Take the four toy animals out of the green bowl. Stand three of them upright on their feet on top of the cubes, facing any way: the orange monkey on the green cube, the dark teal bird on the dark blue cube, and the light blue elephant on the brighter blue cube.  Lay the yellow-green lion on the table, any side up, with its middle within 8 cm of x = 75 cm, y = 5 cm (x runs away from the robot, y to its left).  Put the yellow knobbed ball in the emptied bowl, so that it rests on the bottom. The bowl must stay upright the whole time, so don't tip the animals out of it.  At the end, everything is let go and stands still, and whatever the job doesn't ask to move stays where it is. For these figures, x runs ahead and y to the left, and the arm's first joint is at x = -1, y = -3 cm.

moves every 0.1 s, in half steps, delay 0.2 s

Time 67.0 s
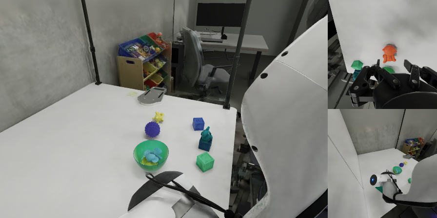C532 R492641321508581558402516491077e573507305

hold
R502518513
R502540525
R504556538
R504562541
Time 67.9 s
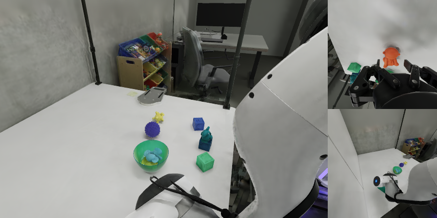C532 R494650327508580559402516490077e571512304

R498522514
R498520511
R498518511
R498518511
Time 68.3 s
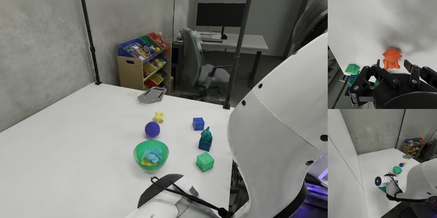C532 R494653330507580559402516490077e570514305

R499516510
R498516509
R498516509
R499512507
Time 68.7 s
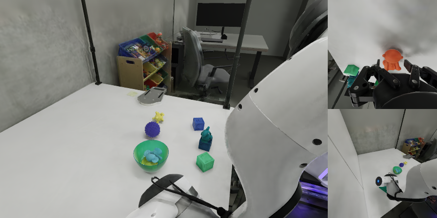C532 R494655331507580559402516490077e569515305

R499510504
R497506503
R497504500
R497504500
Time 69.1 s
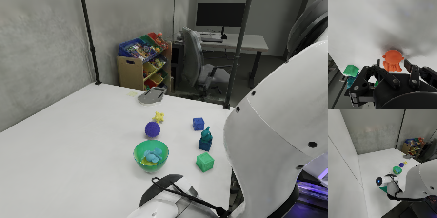C532 R494656332507580559402516490077e569516305

R497504500
R497504500
R498504499
R498504496
R500504494
R501502493
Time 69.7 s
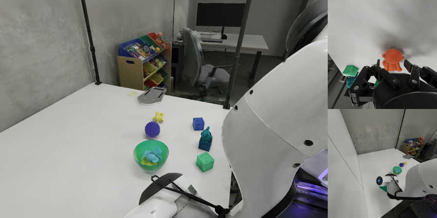C532 R494656333508580559402516491077e569516306

R500502494
R498500496
hold
hold
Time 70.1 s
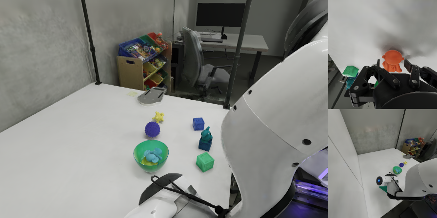C532 R494657332508581559402517490077e568516306

hold
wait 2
R502500501502500501460
R502500501502500501460
R502500501502500501460
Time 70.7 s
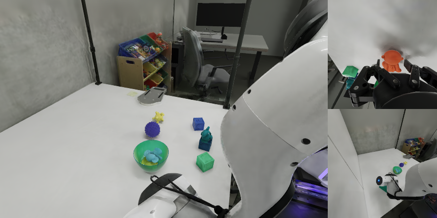C532 R494656332508581558402516490074e568516306

R502500501502500501460
R502500501502500501460
R502500501502500501460
R497502500502500501460
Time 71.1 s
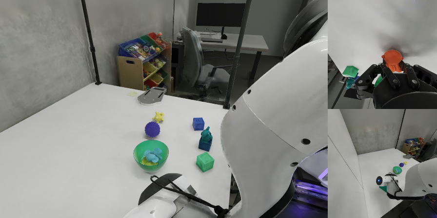C532 R494656332508581559402517491041e568516306

R497502500502500501460
R497476500502500501460
R497448500
R500416503497500500490
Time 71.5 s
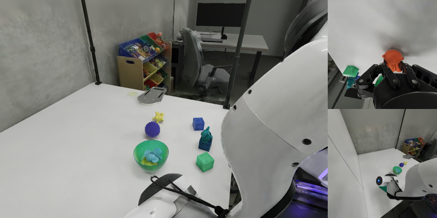C532 R494656332508581559402517491040e569515306

R506388505497500497490
R531392522485496487490
R555406538472492478490
R575430550463488470490
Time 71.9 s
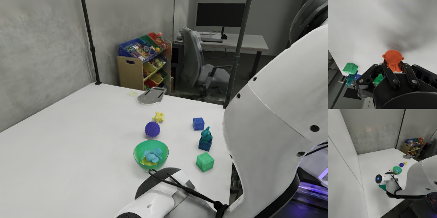C532 R491648332507582557402516489040e570510308

R584448553454488467490
R584458547448488468490
R582460540446488468490
R580460536444488470490
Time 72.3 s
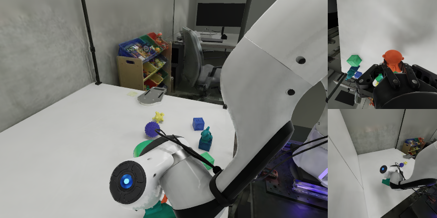C532 R497641340515587547405527481040e570499317

R577458533446486471490
R576458532447486472490
R579456532449486471490
R580456530450486469490
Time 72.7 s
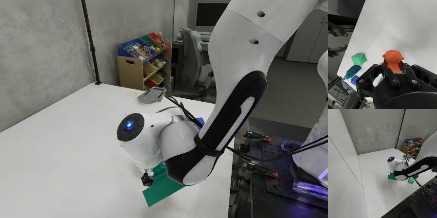C532 R506638349528593524413535466040e569490334

R578454529448486468490
R576454529448486468490
R571456528450488469490
R564456530450488469490
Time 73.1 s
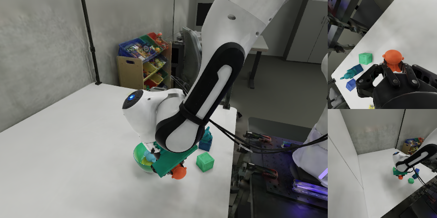C532 R516634357542591505422539451040e570487346

R557456529449488471490
R554458529449488471490
R550462531449488471490
R547470531450488469490
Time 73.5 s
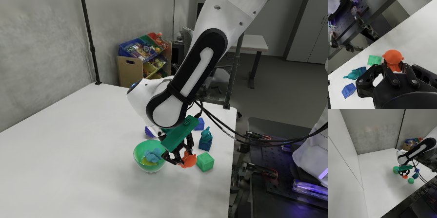C532 R526629364556582488432537437040e569487356

R546474530450488469490
R543476530450488469490
R542476531450488469490
R541474536450488469490
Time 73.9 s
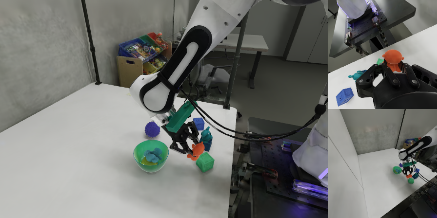C532 R535625371569568476442531424040e567491364

R539474540450488469490
R535494539454488470490
R531512538459486474490
R523522531466488478490
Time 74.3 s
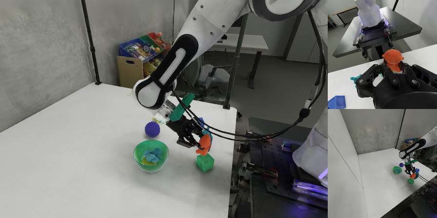C532 R543622377579550465450520415040e564500372

R513528519476490482490
R501526511485492487490
R495520506491494492490
R493512505492494493490
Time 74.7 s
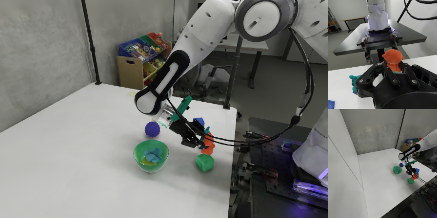C532 R547627381584538462455512412040e560510376

R495506506494496495490
R495504506495496496490
R496504507495496496490
R498504506495496496490
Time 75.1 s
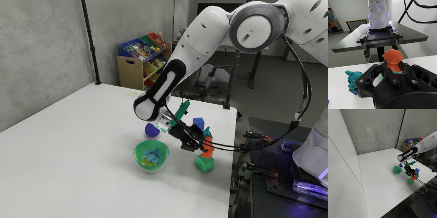C532 R546631381585536462456511411040e558516377

R500498506495498496490
R499494504495498496490
R499490504
R499488504
